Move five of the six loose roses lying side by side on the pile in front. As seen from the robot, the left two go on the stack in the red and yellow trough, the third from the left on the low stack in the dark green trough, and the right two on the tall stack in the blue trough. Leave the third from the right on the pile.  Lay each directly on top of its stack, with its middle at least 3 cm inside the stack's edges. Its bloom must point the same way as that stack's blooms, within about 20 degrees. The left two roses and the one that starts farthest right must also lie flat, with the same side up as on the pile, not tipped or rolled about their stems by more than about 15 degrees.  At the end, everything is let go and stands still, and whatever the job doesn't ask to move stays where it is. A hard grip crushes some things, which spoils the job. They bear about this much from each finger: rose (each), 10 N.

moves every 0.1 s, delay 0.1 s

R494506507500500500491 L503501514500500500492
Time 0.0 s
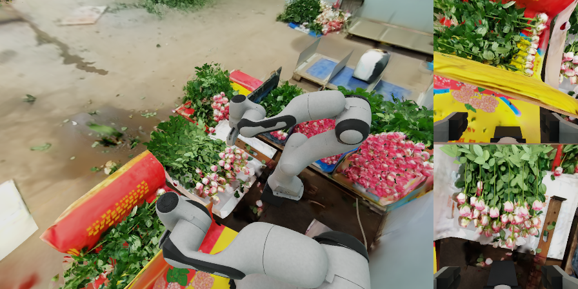C551 R529720437503600499542500591079e629629388 L465715309500600499544501590078e570630261

R488512514500500500491 L505501529500500500492
R476524529500500501494 L509504557500500500493
R467536542500500500495 L512508579500499500494
R458546553500500499487 L512515596500499499487
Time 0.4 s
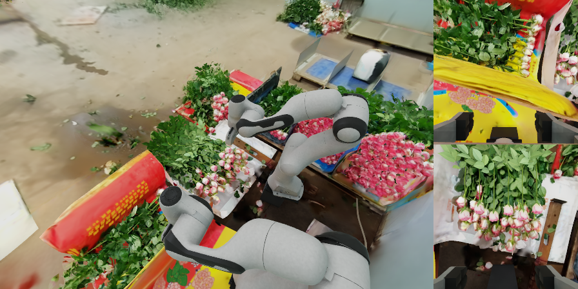C551 R525723441500600500542500591056e622627392 L468714320499600499544501590056e567629263

R453553560 L510521603
R449557563500499497487 L507527606500499498487
R447559565500499497500 L504531606500498497500
R449556561500498498486 L502535606501498497487
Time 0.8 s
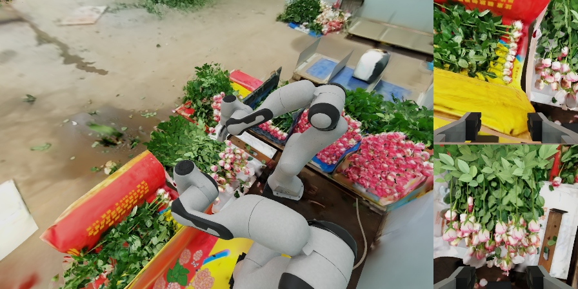C551 R512735457499600500544500590039e601624403 L472719348497600499545502589038e555625271

R452553557 L501539607501498496500
R460543545499499499487 L499543606501498496487
R468534536 L497547605500498497500
R479522523 L495552604500498498495
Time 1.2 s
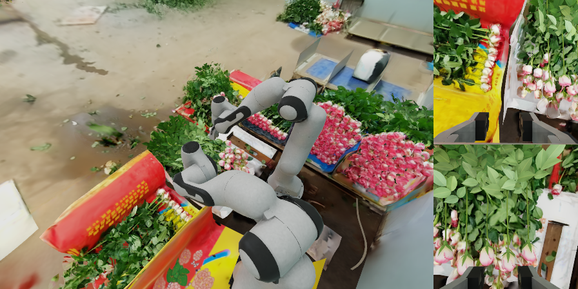C551 R501748470500600500543500590022e581627414 L475728377498600500544500590022e536625288

R487512514500499500506 L494555604500498498506
R493506507 L493557600
R496504504 L492558596
R498504503 L492550579
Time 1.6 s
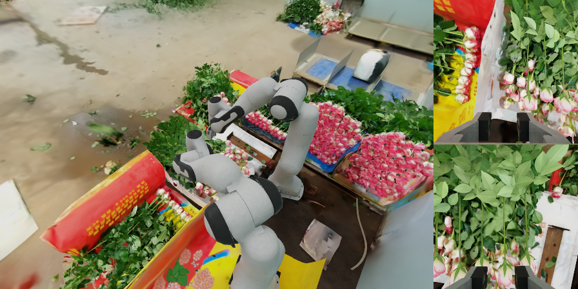C551 R498750473501600500543499590026e575629417 L475741403499600500544500590027e517633305

R498504503 L491541563
R499504503 L490527540
R499504502 L491515523
R499503502 L492507511
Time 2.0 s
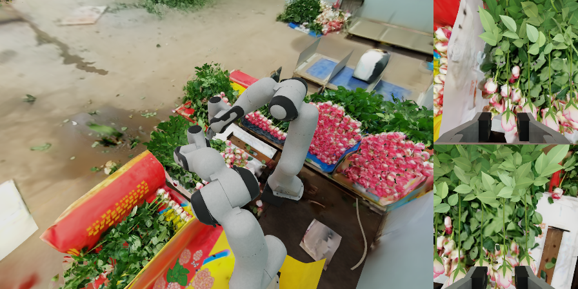C551 R498750473500600501542499591026e575629418 L474750418501600501543498590027e508643317

R499502501 L495503505
L497502503
L498503502
L499504501
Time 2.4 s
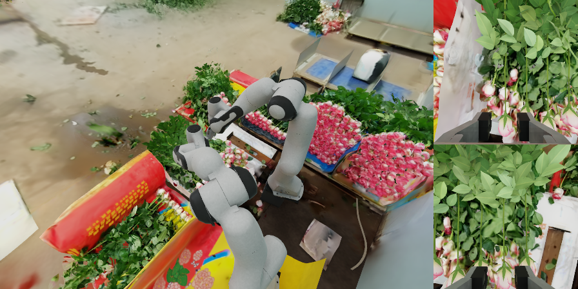C551 R498751474500600500542500591026e574630418 L473750419500600502543498590027e507644318

L499504501
L499503501
hold
hold
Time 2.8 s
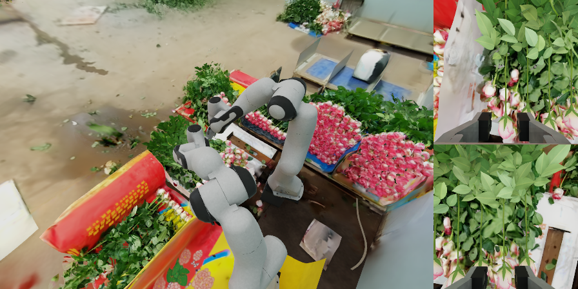C551 R498751474500600500542500591026e574630418 L473751419500600500543500590027e507645319

hold
hold
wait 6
R493506503500500502500 L493506502500500501500
R486513507501500503500 L486513506501500503500
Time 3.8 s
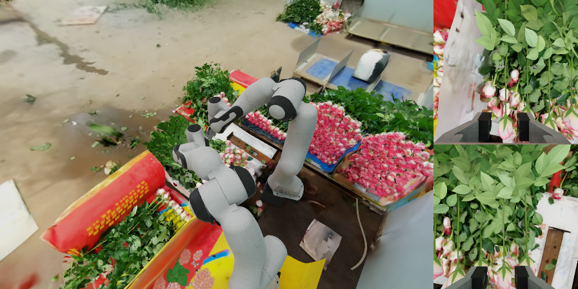C551 R498751474500600500543500590026e573630418 L472751419500600500543500590027e506646320

R474523513502500505500 L474523512502500505500
R465533517503500505500 L466532519504500506500
R459541519503500506500 L462539524505500506500
R457546521503499506500 L461544527506500506500
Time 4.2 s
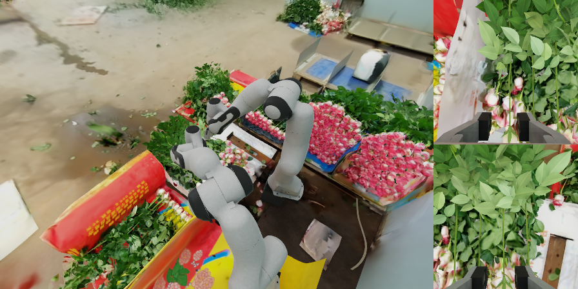C551 R491756477494600503543500590026e568634421 L464757421494600500543502590027e504650323

R460549520502499505500 L465547526506500506500
R463551519502500504500 L469548525506500505500
R470551515502500504500 L476548522505500504500
R475550512501500503500 L481547519505500503500
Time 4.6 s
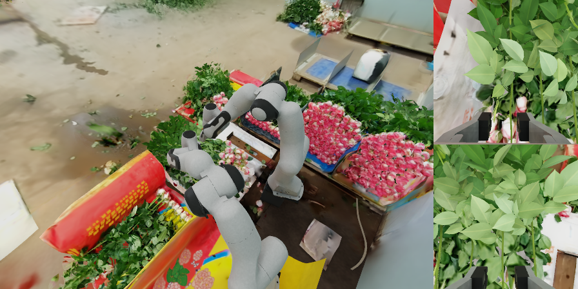C551 R482769482489599506543500590026e557642428 L455771425489599502543502590027e499660329

R482547508 L487544516505500503500
R486544505 L490541513504499502500
R489537504 L493534511504499502500
R490532502 L495529510504500501500
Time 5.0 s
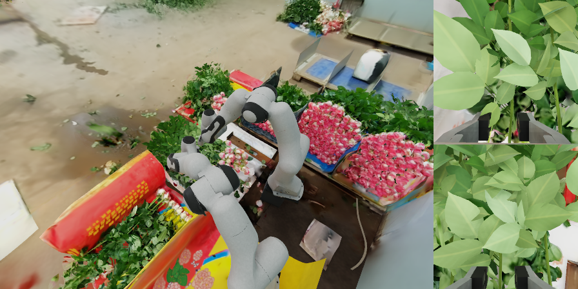C551 R479782483488599506543500590026e550650432 L453783427488599503543503590027e497668333

R491521502 L496518509504500501500
R492513501 L496510508504500501500
R493506501 L495504507504500501500
R494503500 L496501507504500501500
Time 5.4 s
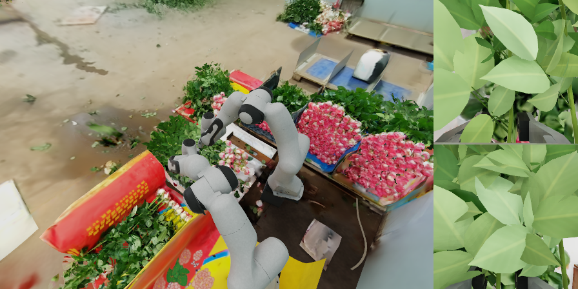C551 R478786484488599506543500590026e547654434 L452787427488599503543502590027e496672335

R494503500 L496500506504500501500
R495503499 L497501505503500501500
R496503500 L498502504
R497503500 L498502502
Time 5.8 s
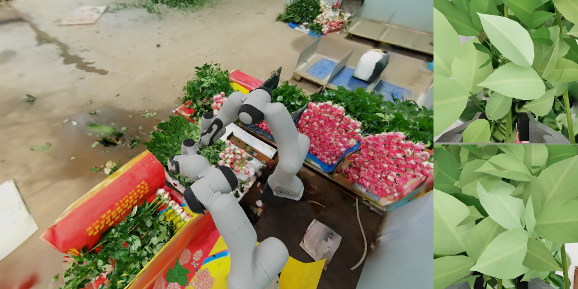C551 R477786484487599506543500590026e547654434 L452787429487599505543501590027e496672335

R498502500 L499502502
R499501500
R500500500500500500481 L500500500500500500480
R500500500500500500481 L500499500500500500480
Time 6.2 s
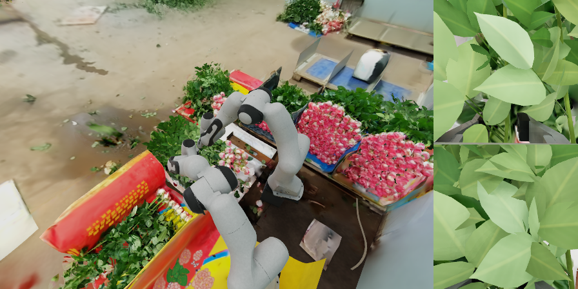C551 R477787484487599506543500590014e546655435 L451788429487599506543500590014e496673336

R501499500500500500492 L500499500500500500493
hold
hold
hold
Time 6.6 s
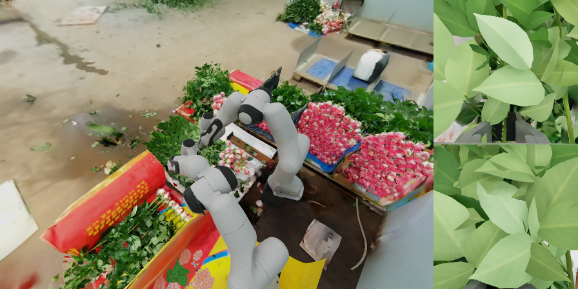C551 R477787484487599506543500590004e547654435 L451788429487599506543500590004e496672335

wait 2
R500488500 L500488499
R500476500 L500477499
R501453499 L501455499
R502433499 L502436497
R506415496 L504420494
R510406494 L508412491498500497500
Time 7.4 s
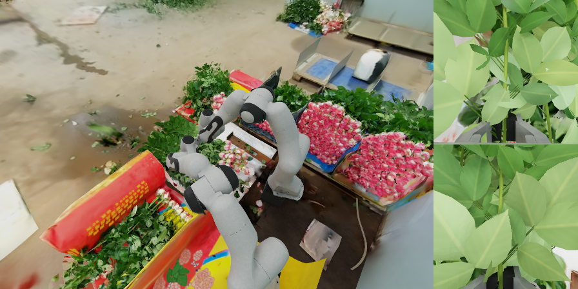C551 R474775486484599507543501590004e551649432 L449775432484598508542499591004e498667333

R514402492500500497500 L510409487497500496500
R516404490500500497500 L511411484497501496500
R517412489500501496500 L511419483497502496500
R517421488500502496500 L512427483497502496500
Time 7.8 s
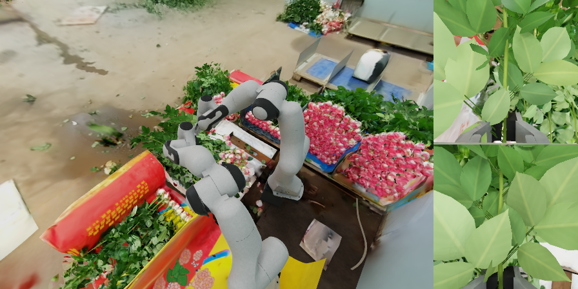C551 R473747486483598506541501591004e562638425 L448748433483598508541499591004e502656328

R516439489500502496500 L512445484497502495500
R515454491500502496500 L512459485497502495500
R513474492500503495500 L511477487497503495500
R512488494500503495500 L510490489498503495500
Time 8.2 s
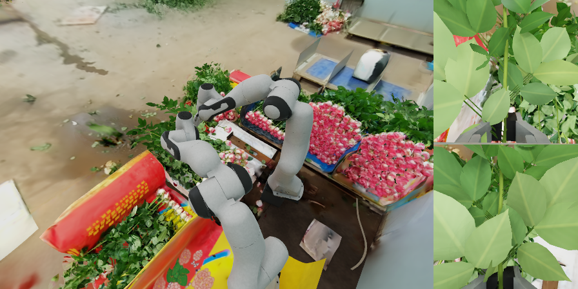C551 R474730485483598506540501592004e570632420 L449733432482598508540500591004e505650324

R510495495500503495500 L510497490498503495500
R509498495500503496500 L509499490498502495500
R509498496500503496500 L509499490498502495500
R509498496500503496500 L509498491498502495500
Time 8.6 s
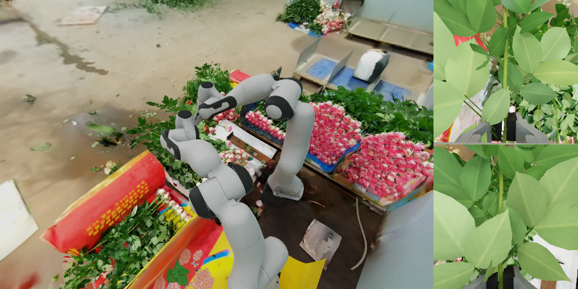C551 R475730485484598506541501591004e571631420 L449733431483598507541500591004e506649323

R508497496500502497500 L508498492498502496500
R506496496 L506497493499501497500
R504496497 L504497495
R503498498 L502498497
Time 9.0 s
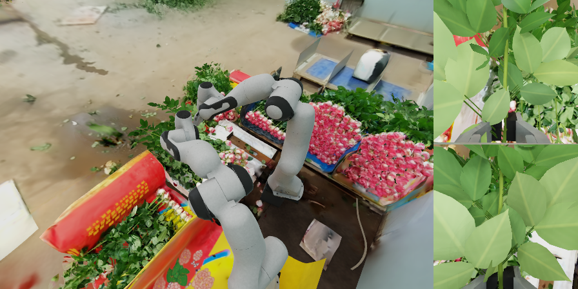C551 R476729484487599506542500591004e572631419 L451733429487599506542500591004e506648322

R503500499
R502501499
hold
hold
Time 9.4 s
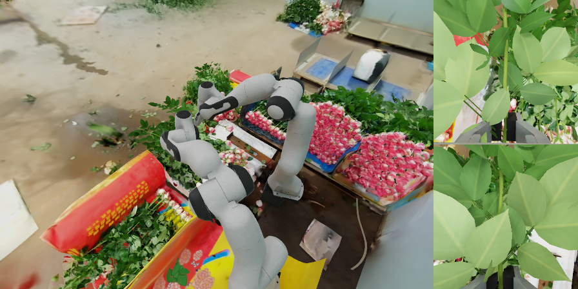C551 R477729483487599506543500590004e573630419 L452732429487599506542500591004e506647321

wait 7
R508497508500503500500 L495500493500497501500
R518494514500505500500 L492499485500495501500
R538488528500510500500 L485498471500490501500
R555483537500514500500 L481497459500485501500
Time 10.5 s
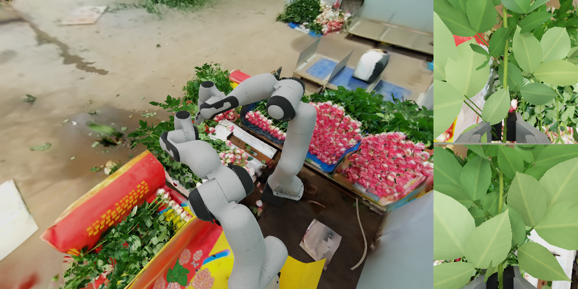C551 R480728487487599507545500589004e575630419 L450733426488599505540500592004e506646320

R572478546500518500500 L477495446501481501500
R582474549499520500500 L476493437501478501500
R587472550498522499500 L475492432502477502500
R588471549498522499500 L475492429502476502500
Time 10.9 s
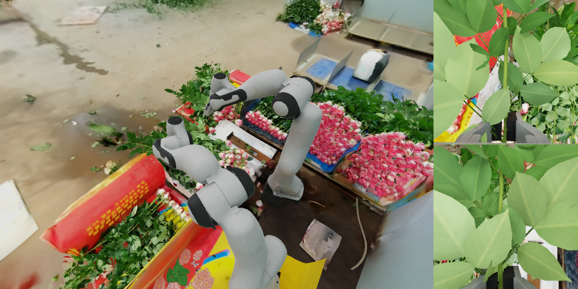C551 R502722504488599510561499579004e583627418 L441732411488599501522501598004e506642314

R587472549498522499500 L476492429502476502500
R585473548499522500500 L477493430502475502500
R585475547499523500500 L478493432502475503500
R584476547498523499500 L478494433502475503500
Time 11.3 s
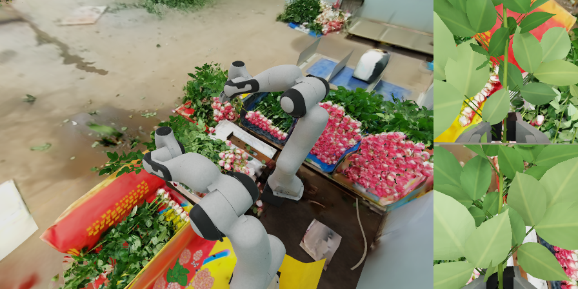C551 R525714518490599513575500566004e591626417 L433731392488599498501502600004e509637306

R585476544498523499500 L478494434502476503500
R586475544498523499500 L477494434502476503500
R588476542498523499500 L476494434502476503500
R589476539497523499500 L476494435503475503500
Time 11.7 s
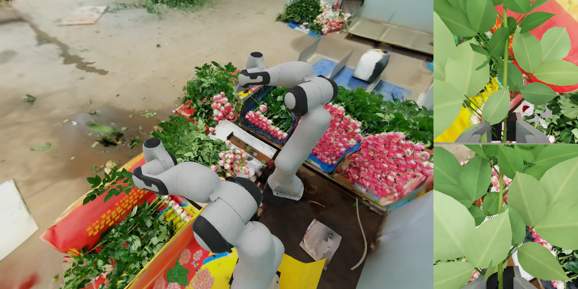C551 R556707533492599515590500544004e597625417 L423729370488599494475503597004e511633299

R591478535497523498500 L476494435503475502500
R592480532497523498500 L475494436503476502500
R593483528496522498500 L475495437502476503500
R594485525496522498500 L475497437501476503500
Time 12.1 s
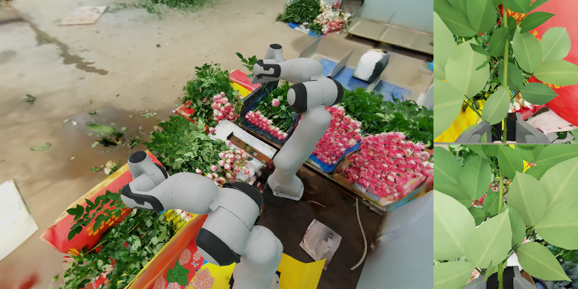C551 R585701542496599515597501523004e601625418 L414728349489599492452502588004e512631293

R594488522496522498500 L476505439501476503500
R594490519496522499500 L476512441501477502500
R594493515495522499500 L478526448501479502500
R594494512495522500500 L479538456501481503500
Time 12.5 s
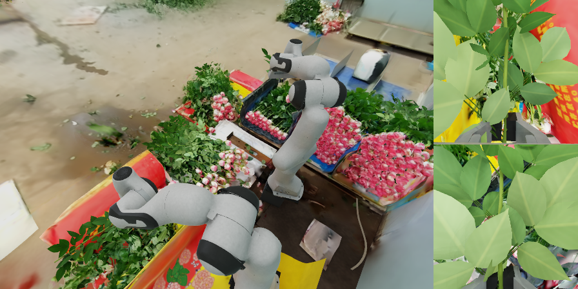C551 R616697545500599513600500501004e604626421 L407730330491599489434502575004e510631290

R593496507495521500500 L483552470501486503500
R593497505495520500500 L486561481501489502500
R592498501495518501500 L490565491501493502500
R592499498495517501500 L492565498501495502500
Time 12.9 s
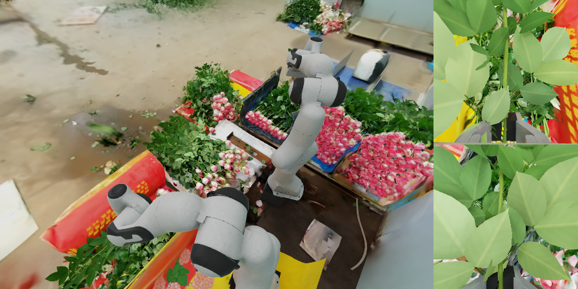C551 R645696543502599510597501478004e605627426 L404745320493599488426502567004e504634291

R592500496495516501500 L493562501501497503500
R592501494495515501500 L493559502501498503500
R591501494495515501500 L493556502501498503500
R591502495495514501500 L493554501500498503500
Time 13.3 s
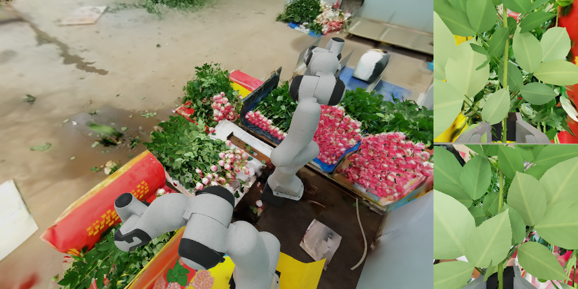C551 R674696537502600507591501459004e609631434 L404762320493599489425502566004e495640295

R591503496495514501500 L493552501500498503500
R592504497495514501500 L492551502500499503500
R589513500495513501500 L491548502500499503500
R587523504495511501500 L490546503500499503500
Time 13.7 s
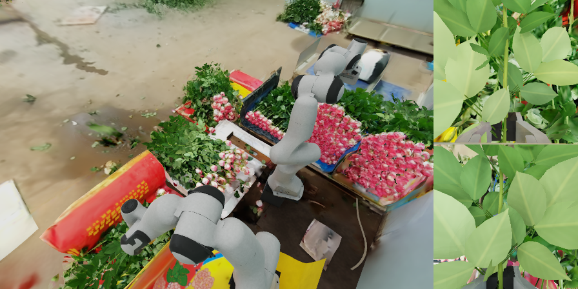C551 R701695531501600505582502443004e616638444 L405777320493599489425502566004e488646298

R573541512495508501500 L489541503500499503500
R560556519495505502500 L488537504500499503500
R540566524496501502500 L488531504500499503500
R525568526497498501500 L488526504500499504500
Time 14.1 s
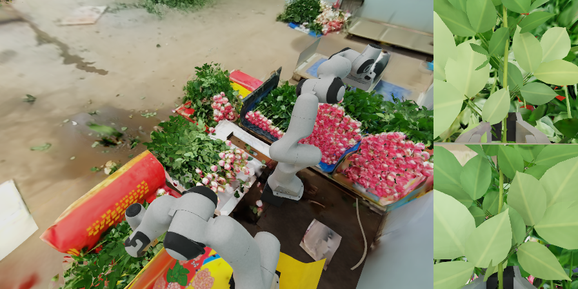C551 R719704530501600502575501434004e625647454 L405786320493599489425503566004e484652300

R514561523498497501500 L489518503500499504500
R509553520500496500500 L489511503500499504500
R507542516501496500500 L490506503500499503500
R506534512502496500500 L490503503500499503500
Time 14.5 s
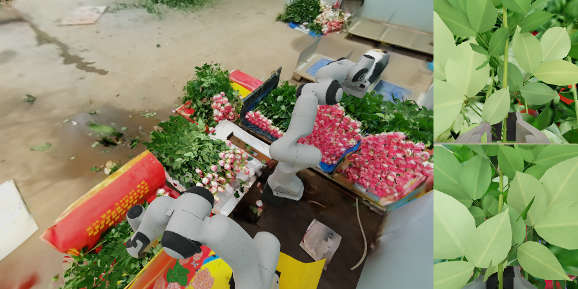C551 R723724534500600498575499434004e629657461 L405791320493599489425502566004e481655301

R505523510503497500500 L491503503500499503500
R505515508503497500500 L492503503500499503500
R504510507503497500500 L493504503
R503508506503497501500 L496504502
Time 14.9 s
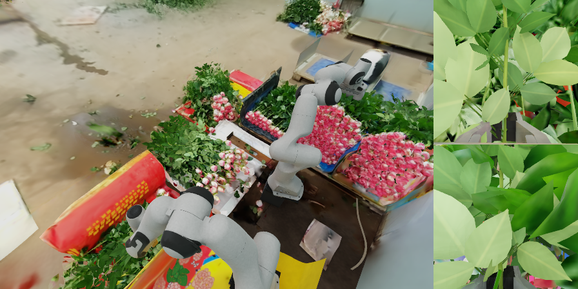C551 R723727535501600498575498434004e630659462 L403791320491599489424501565004e481656302

R502508506503497501500 L498503502
R502508506503497501500
R502507505502498501500
R502506503
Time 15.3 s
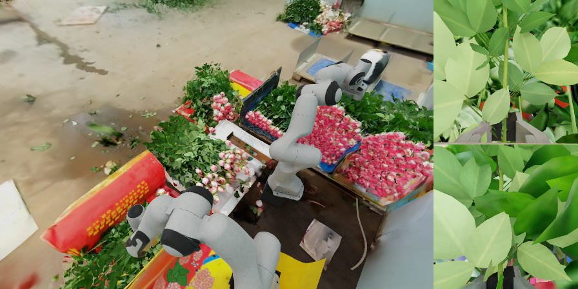C551 R724728536500600500576500435004e630660462 L402792321490599489424500565004e480657303

R502504503 L500498499
R501501502
R501499502
R501498502
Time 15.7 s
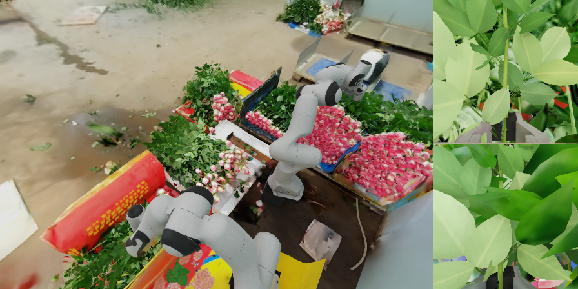C551 R724730536499600500577501436004e631660462 L402792320490599489424500565004e480657303

R501498502
hold
hold
hold
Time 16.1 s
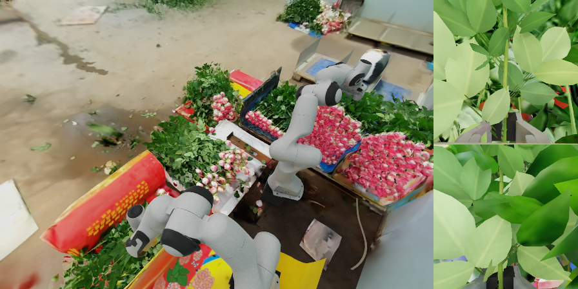C551 R724729537500600501577500436004e631660462 L402792320490599489424500565004e480657303

hold
hold
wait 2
R499499499
R499499499500500500523 L501499500500500500523
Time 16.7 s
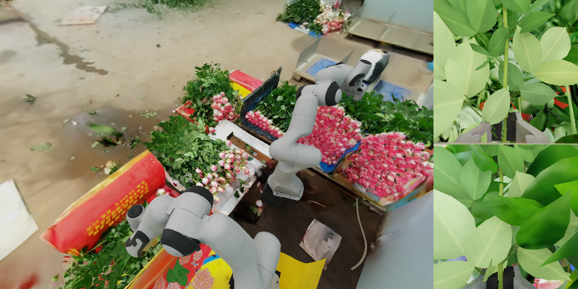C551 R724730537500600500577500436004e631661463 L402792321490599489424500565004e480657303

R499499499499500500523 L501499500500500500523
R498499499499500500514 L502500499500500500513
R498499499 L502500499
L502500499
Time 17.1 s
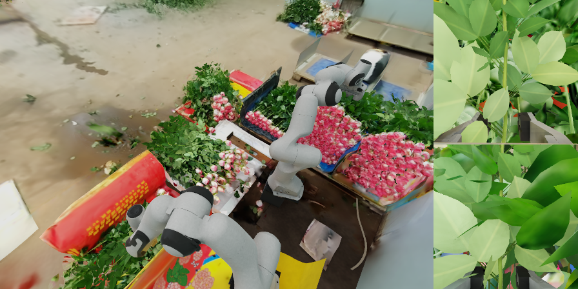C551 R724729537500600500577500436027e631661463 L402792321490599489424500565027e481657303

L502500499
L502500499
hold
R498485498 L501490500
R497471496 L500480500
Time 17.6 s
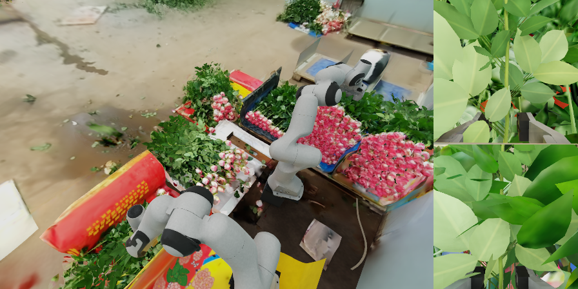C551 R724729537500600500577500436027e631660462 L402792320490599489424500565027e481656302

R492444493 L500461500
R487422490 L501446499
R467413491501497500500 L504431500
R449413494501494500500 L507421501499502498500
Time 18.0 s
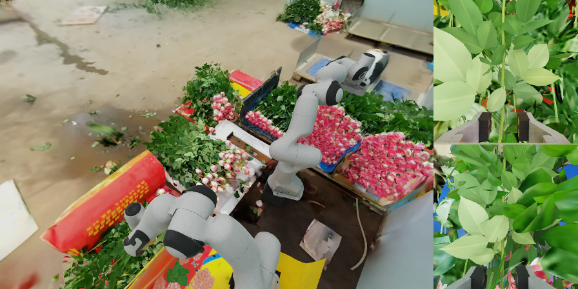C551 R722712536500600499578499438027e628655459 L401780321488599490423498564027e486650300

R425437500501489501500 L513419509499505497500
R408461503500486501500 L519421516499508497500
R396486505500484502500 L528432530500512497500
R392500504500482502500 L535442541500516496500
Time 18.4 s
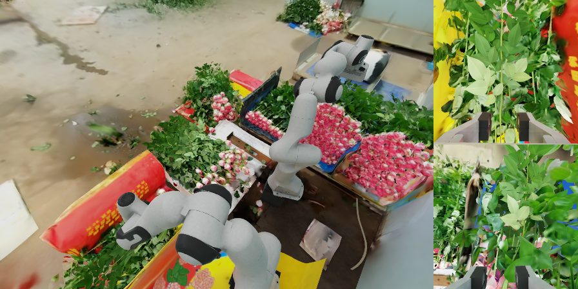C551 R700693539501600499586498449027e618644451 L403756325488599491426498567027e498639296

R393506504501482502500 L542460552500519496500
R394507503502481502500 L545473558500522496500
R394507503503481502500 L546488562500523496500
R394507502504480502500 L546497563500524495500
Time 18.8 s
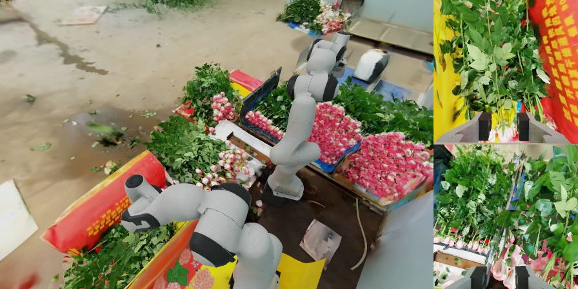C551 R672693543501600496593498464027e608636444 L413745341488599494438497579027e507633295

R393508499504480502500 L544503563499524495500
R394510497504479501500 L543504563499524495500
R394513493504479501500 L541505564500523495500
R395515490504478501500 L540506565500523495500
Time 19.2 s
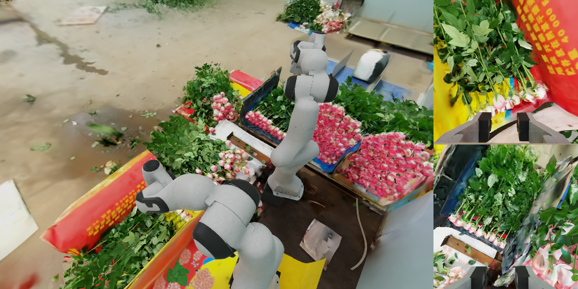C551 R637694546501600497599499487027e602630434 L429745363489599497461498592027e511633298

R396518485503477501500 L538507566499523495500
R397521481503477501500 L536508569499523495500
R399525477503477501500 L535509571499524495500
R400527474504477501500 L534510573499524495500
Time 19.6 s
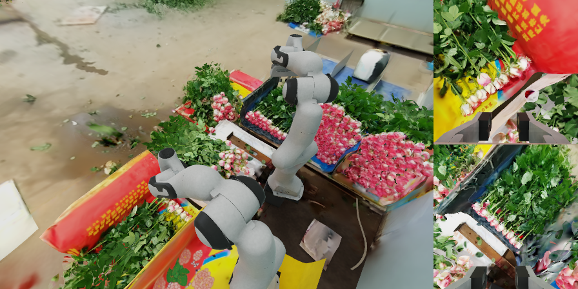C551 R605698544501600497599499511027e599628428 L443746381491600500483498598027e512634303

R403531469504476501500 L533510573499524495500
R405533465503476501500 L533511574498523495500
R408536460503475502500 L533511574498523495500
R411538457503475502500 L532511575497524495500
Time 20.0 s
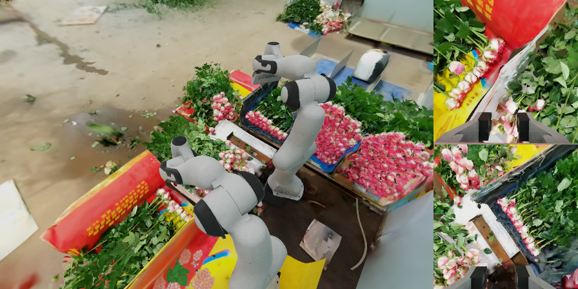C551 R574707537501600497594500534027e595627424 L456747401494600502506498600027e511638311

R415540454503474502500 L532511575497524495500
R419542451503474502500 L531511575497524496500
R423544448503473502500 L528512571497522496500
R425546446503473502500 L525512566497520496500
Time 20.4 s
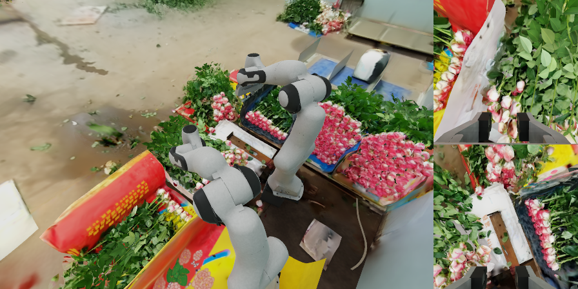C551 R547719524501600497584500555027e591627422 L468748421497600502528499596027e510644320

R427548445503474502500 L517511553497516497500
R428551446503474502500 L510510542498512497500
R429553447502474502500 L502508527498508498500
R429554448502474502500 L497507517498505498500
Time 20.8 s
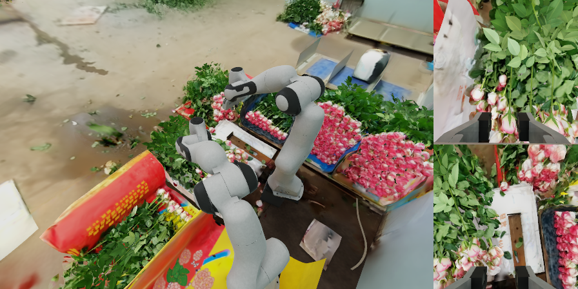C551 R524732508502600499568500574027e585628421 L474749433499600502540499592027e509650327

R432552451501475502500 L495505510498503498500
R434549454501477502500 L496504508498503498500
R447540464501481502500 L497504506498503498500
R459532474501485502500 L497504506498502498500
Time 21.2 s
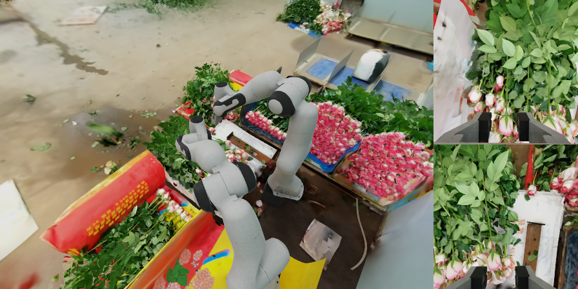C551 R504745493502600499550500587027e576631423 L474750434499600501541499591027e509652328

R475519488501490503500 L497504506
R487510498501494503500 L498503505
R494505502501496503500 L499502504
R496503502501497503500
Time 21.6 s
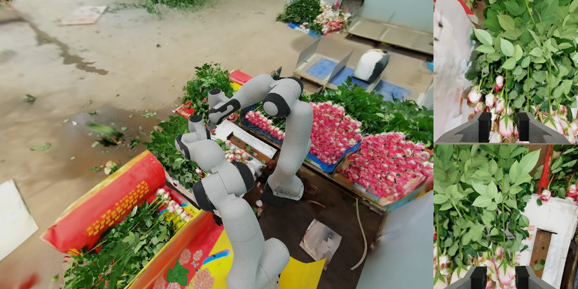C551 R499749489502600499545500590027e572632424 L473751435501600500542500591027e508654330

R497503501501497503500
R497504501501497503500 L500498499
R498504500 L500498498
R500504499 L500499498
